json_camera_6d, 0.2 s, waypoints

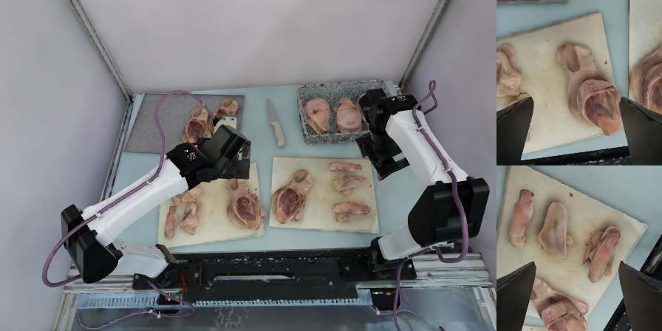R 362 -2 864, 43 39 81, 32 78 -54, 83. L -56 3 850, 14 -19 97, 99 7 -13, 83. Camera 931, -6 -53 -85
{"right": {"position": [0.362, -0.002, 0.864], "rotation": [0.846, -0.489, -0.212, 0.316, 0.780, -0.540], "gripper": 0.083}, "left": {"position": [-0.056, 0.003, 0.850], "rotation": [0.046, -0.979, -0.197, 0.989, 0.072, -0.127], "gripper": 0.083}}

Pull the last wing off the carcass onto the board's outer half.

{"right": {"position": [0.362, -0.013, 0.860], "rotation": [0.831, -0.502, -0.242, 0.333, 0.795, -0.507], "gripper": 0.083}, "left": {"position": [-0.054, 0.005, 0.852], "rotation": [0.051, -0.980, -0.192, 0.989, 0.076, -0.127], "gripper": 0.083}}
